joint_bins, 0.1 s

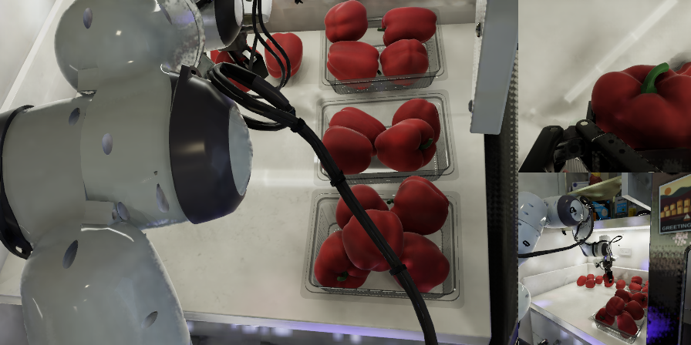R joints -2 30 2 -96 -4 137 52, 725 -2 96, 18 -2 -98, 76 63 13, 76. Camera -34 -200 848, 57 18 -80, 1 -98 -21

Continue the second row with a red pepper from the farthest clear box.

125 135 133 136 134 121 119 104
